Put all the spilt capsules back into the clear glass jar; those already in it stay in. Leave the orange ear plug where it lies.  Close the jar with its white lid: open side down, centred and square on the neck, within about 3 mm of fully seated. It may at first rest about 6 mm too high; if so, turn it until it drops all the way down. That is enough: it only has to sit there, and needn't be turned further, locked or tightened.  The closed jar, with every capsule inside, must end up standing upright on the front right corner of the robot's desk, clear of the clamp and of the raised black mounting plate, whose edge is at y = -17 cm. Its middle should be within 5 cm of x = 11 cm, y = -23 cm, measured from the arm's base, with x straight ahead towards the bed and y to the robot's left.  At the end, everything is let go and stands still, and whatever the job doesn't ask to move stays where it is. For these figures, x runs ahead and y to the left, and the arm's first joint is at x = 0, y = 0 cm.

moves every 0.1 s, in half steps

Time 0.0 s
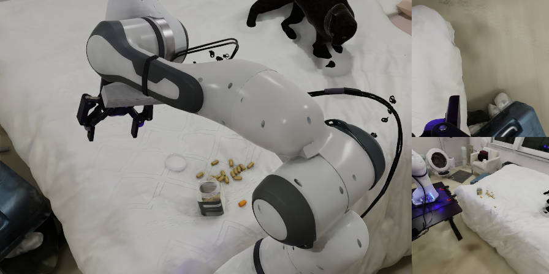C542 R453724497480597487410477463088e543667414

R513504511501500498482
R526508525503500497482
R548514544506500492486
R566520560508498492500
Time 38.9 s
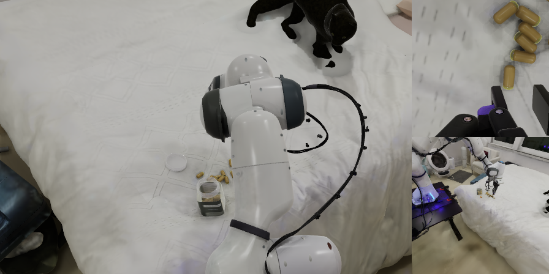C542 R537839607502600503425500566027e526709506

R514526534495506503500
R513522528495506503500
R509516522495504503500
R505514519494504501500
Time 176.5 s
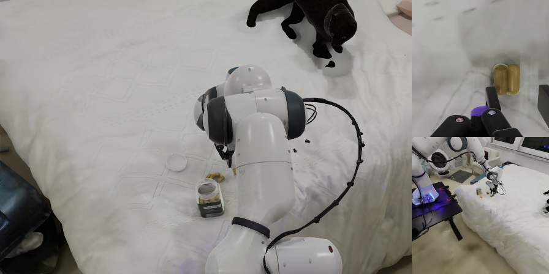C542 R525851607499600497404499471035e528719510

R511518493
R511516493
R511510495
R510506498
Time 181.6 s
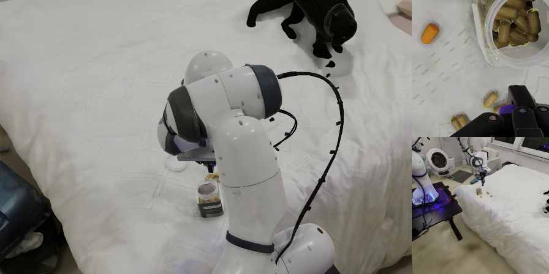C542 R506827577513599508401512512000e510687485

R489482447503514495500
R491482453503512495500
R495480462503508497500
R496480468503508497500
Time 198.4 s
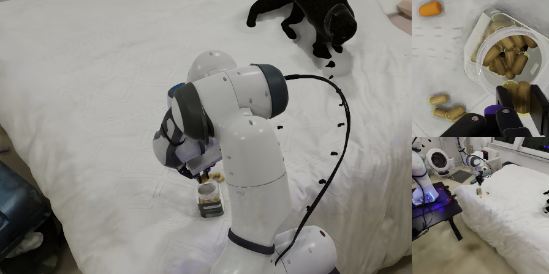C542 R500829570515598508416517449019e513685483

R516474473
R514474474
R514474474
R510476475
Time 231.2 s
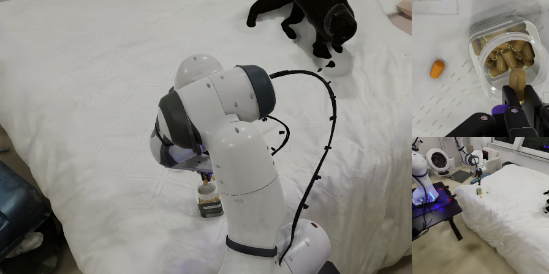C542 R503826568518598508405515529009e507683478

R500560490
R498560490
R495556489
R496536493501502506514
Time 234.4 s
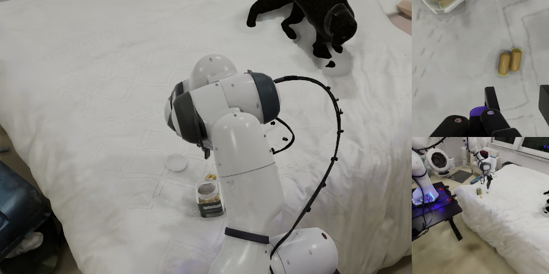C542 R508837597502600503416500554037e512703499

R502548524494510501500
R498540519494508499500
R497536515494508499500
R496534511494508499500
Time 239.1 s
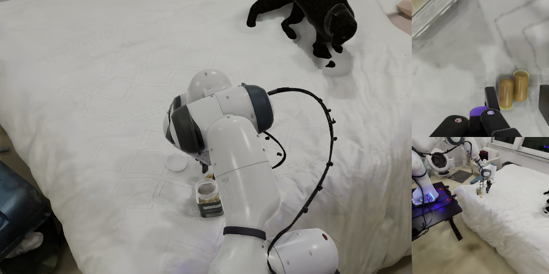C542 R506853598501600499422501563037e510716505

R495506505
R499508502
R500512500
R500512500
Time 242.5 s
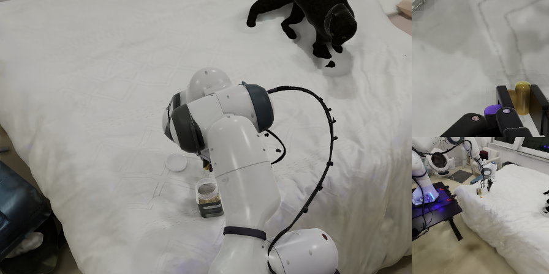C542 R505847602501600504419499559019e510713504

R505362460495480487490
R504374423496476484490
R506384396496472482490
R505414373497470480490
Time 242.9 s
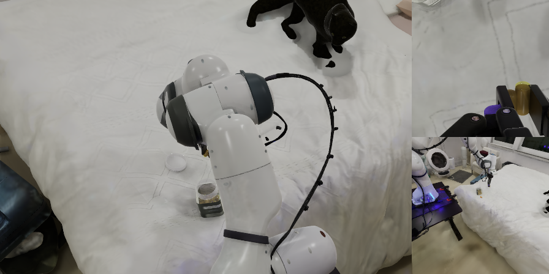C542 R504833599506600505414503550019e509703498

R500434362498472484490
R500456364501476485490
R504468390500484490490
R508474404500486492490
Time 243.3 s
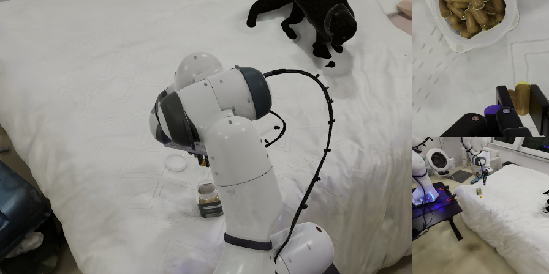C542 R501828583513599505408510538019e506692488

R509474416502490493490
R510476423502490493490
R508476428502492493490
R505474435503494495490
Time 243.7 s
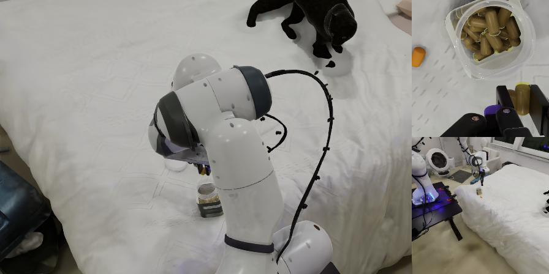C542 R502828576515599507406512532019e506688484

R504474448
R505474452501498498490
R506474457
R506474457501498496490
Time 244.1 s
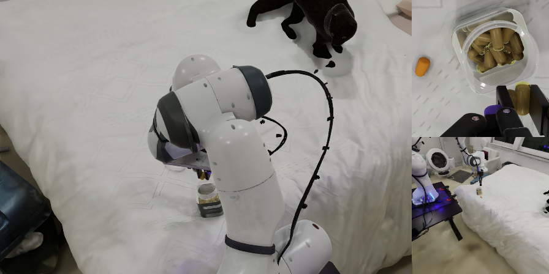C542 R501828572515599507405513530019e506686482

R506474457
R504474458
R504474464
R505474470
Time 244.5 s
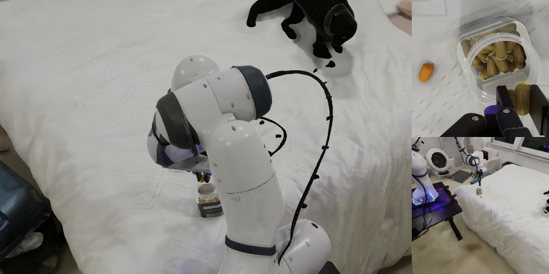C542 R501828569516598507405514529019e505685480

R507474476
R507476478
R506478482
R503482487
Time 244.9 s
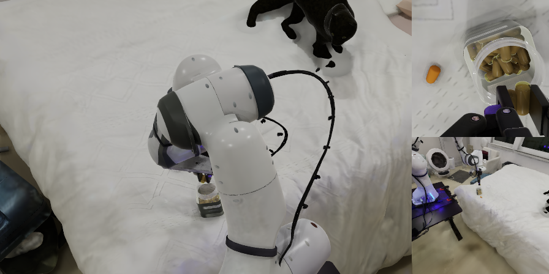C542 R502826567517598508406514530019e506683478

R500490492
R501496498
hold
R501504504
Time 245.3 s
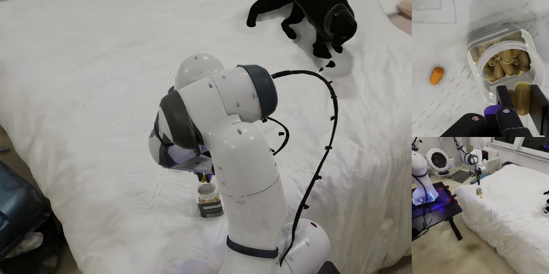C542 R502825566517598508406514530019e507682476

R499504504
R499504504
R499504504
R499504504
R499504504
R499504504
R499504504
R499504504
R499504506
R499504506
R499502506
hold
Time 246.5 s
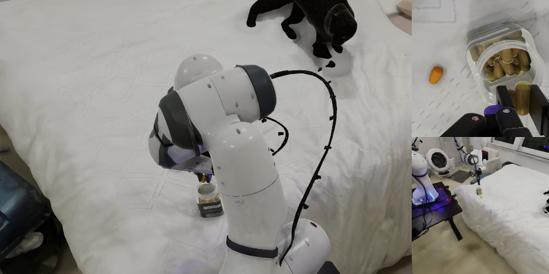C542 R502825566517598508406514530019e507682477

hold
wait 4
R501512496500498500490
R502526493
R502534493
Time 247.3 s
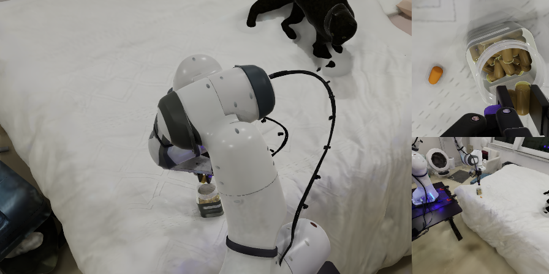C542 R502827566518598508406515530019e506683478

R500540492
R498530492500500502514
R497520495500500502510
R495508497501500504510
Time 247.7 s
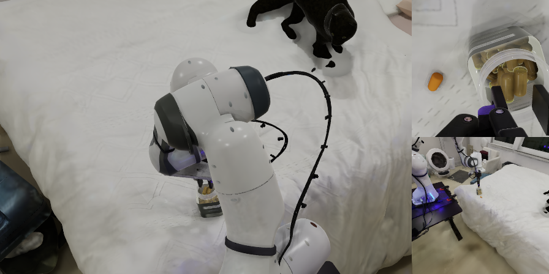C542 R503831566519598508406516529028e504685479

R495502497
R495500497
R495502497
R497502495
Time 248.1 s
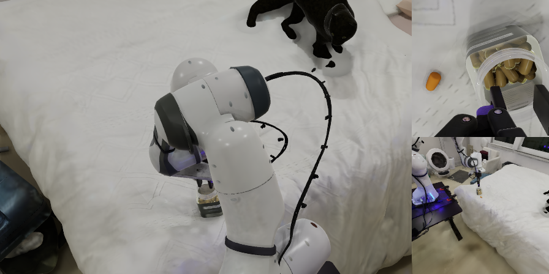C542 R502831566518598509405515529028e505685480

R497500495
R499500494
R499498494
R501498496
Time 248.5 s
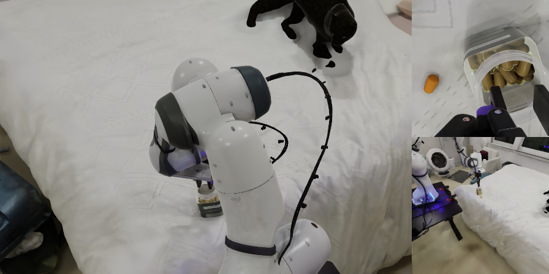C542 R502831566517598508406514530028e505685480

R500482498
R500466502
R499438504
R501416504496496499500
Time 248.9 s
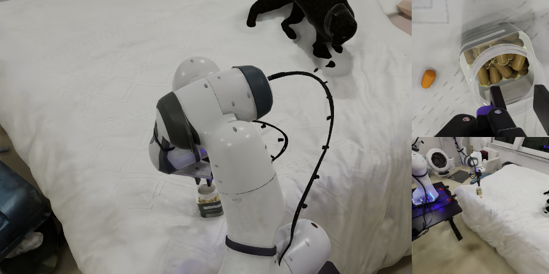C542 R501828567516598510405512530028e506684479

R502426501483488498540
R504444501470478497540
R503470505464474496540
R500490510460472497540
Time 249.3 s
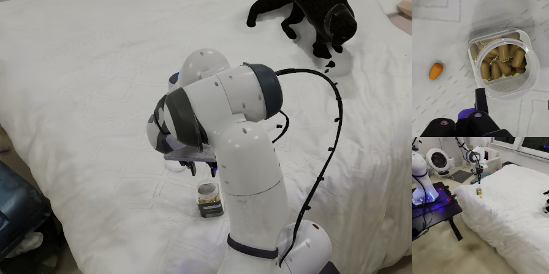C542 R501821566515599501403515521051e510681476

R497504515460470497536
R494514520460470497527
R493520524462472497517
R493522524464476496508
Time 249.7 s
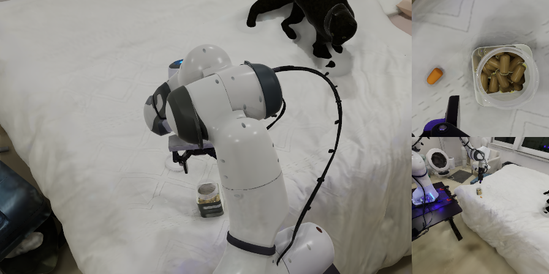C542 R501820566516597484401517502088e510685482

R493520524472480496500
R495516522476486495500
R498512517485490495500
R499508513489496496500
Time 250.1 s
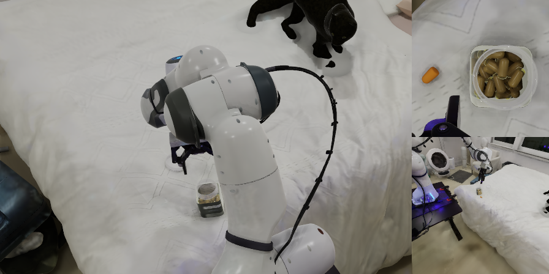C542 R500822568518596477402517493088e509690487

R500504510493498496500
R499502506495500495500
R501500506495500497500
R501502506
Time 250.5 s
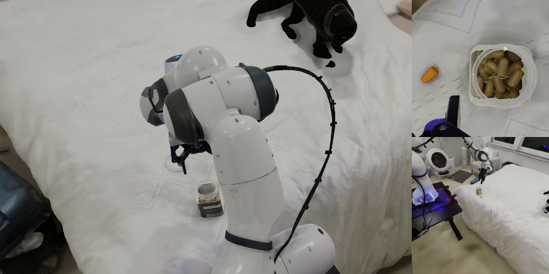C542 R500822569518595475402517492088e508691488

R501504506
R503504503
hold
hold
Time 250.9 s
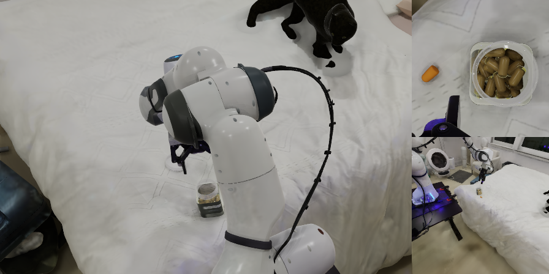C542 R500823569519595474402518492088e508693489

hold
R502496500
R501496498
R501496498
R501496498
R501496498
hold
R501496498
hold
R500496498
R500496498
R500498498
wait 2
R499500496
R499500496
R504510491
R507522488
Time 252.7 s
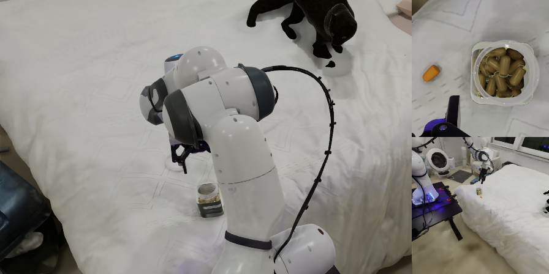C542 R500823569519595474402518492088e508692489

R512534483
R515544484
R512548491
R511546495
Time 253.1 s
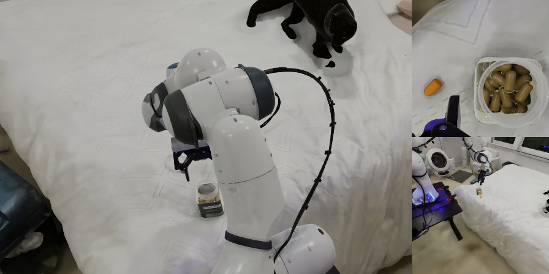C542 R502826566520594472402518492088e508692489

R507538502
R504528509
R501522512
R499518515
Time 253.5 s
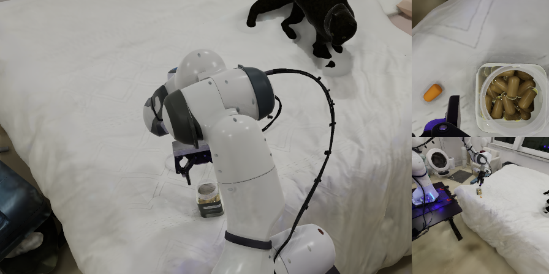C542 R503828564520594472402518492088e508693490

R499518515
R499518515
R501518512
R500514508
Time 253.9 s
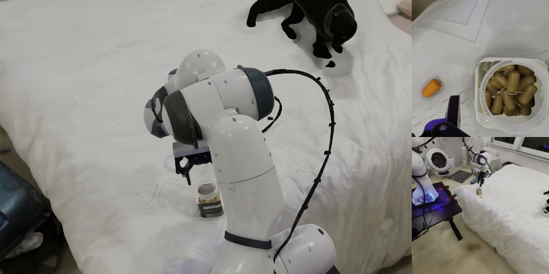C542 R503830565519595474402518492088e508693490

R499518504
R498524500
R498528499
R498532499
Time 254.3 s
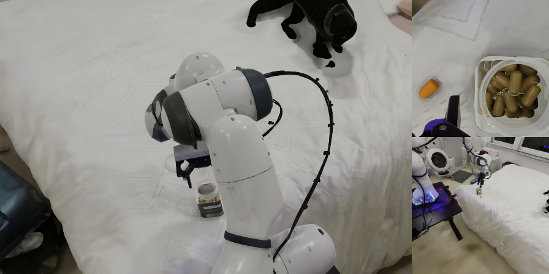C542 R503834566519595474402518492088e507695491

R497526497
R495518497
R494508499500500500460
R494502499500500502460
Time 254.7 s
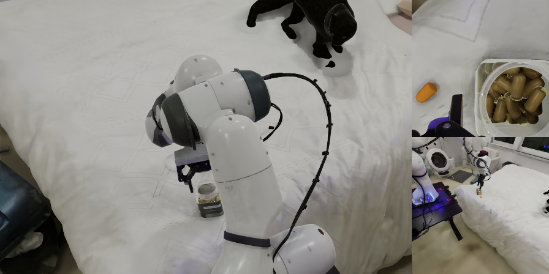C542 R504837565520595474402518492079e506697493

R492498500500500502460
R492498500500500502460
R494498499500500500460
R494498499500500500460
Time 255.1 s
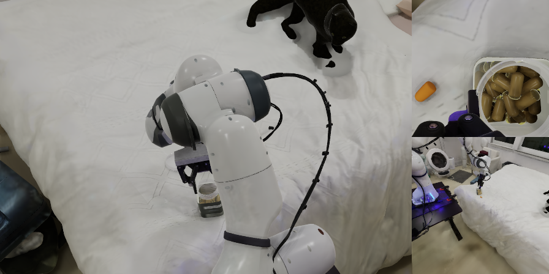C542 R504837565520595475402518492062e506697493

R494498499500500500460
R496496499500500500460
R496496499
R498496500
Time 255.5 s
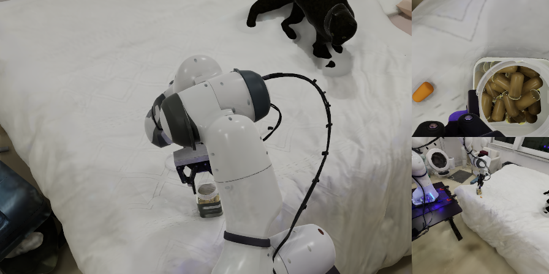C542 R503837565519595475402518492062e506697492

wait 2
R502478501
R502458501
R508426498
R515400492498500500490
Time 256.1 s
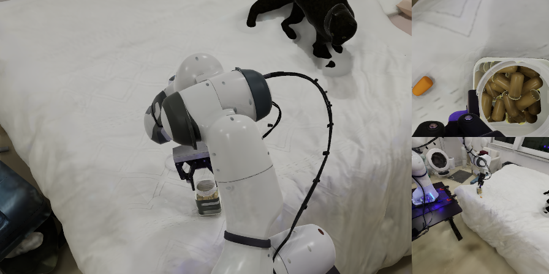C542 R502835566518595476402517492062e507696492

R538376477493508506490
R557362464490514511490
R578360448488518517490
R587364436487520524490
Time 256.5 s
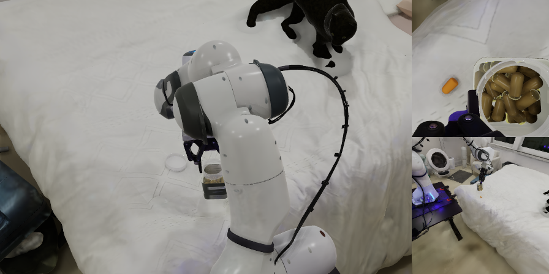C542 R509815566512595472401512499062e515686485

R594378420486522526490
R597392409488524526490
R589420407490522519490
R577442408493520512490
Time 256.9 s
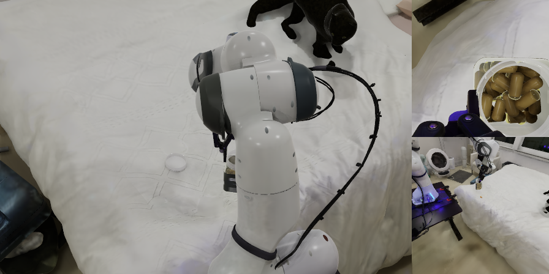C542 R525800557499595467401502511062e525677475

R565458410496518507490
R539472429495512505490
R541480431497512503490
R551484428497514503490
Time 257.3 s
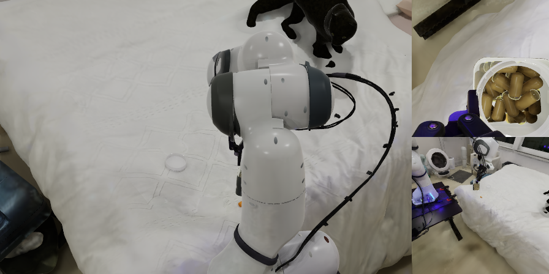C542 R533797549494594467402500519062e530672468

R565486421498516500490
R554488436500512500490
R556486435500512500490
R558488435502514500490
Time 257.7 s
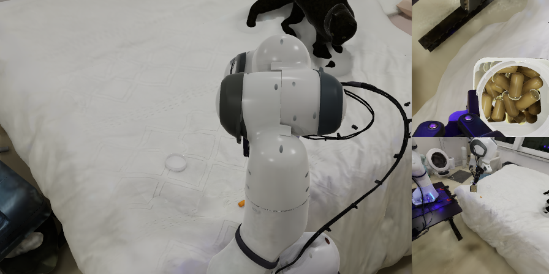C542 R541796541491593466403500525062e533670463

R567490428501516498490
R554492442501512498490
R551492438502514500490
R552494434504516499490
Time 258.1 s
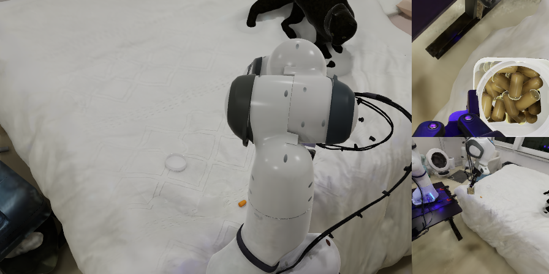C542 R551795533488593466405500532062e537668456

R560496426503518497490
R547496437503514497490
R541496433502516500490
R540498427502516500490
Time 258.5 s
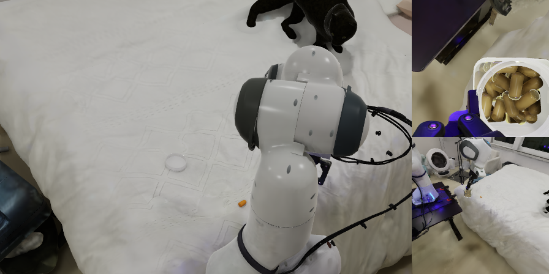C542 R559795524486593467408500538062e540666450

R546502417501518498490
R536500434503514497490
R530502429504516499490
R527504424504516499490
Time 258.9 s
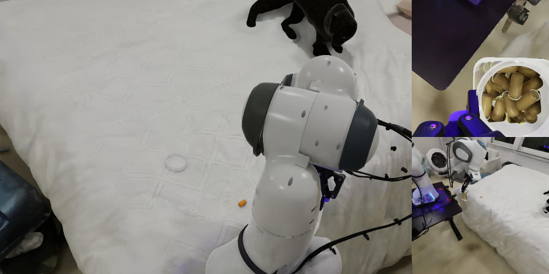C542 R565796515484593468411500545062e543666443

R532508412504518499490
R524506428504516499490
R519508425504516499490
R518510422504516499490
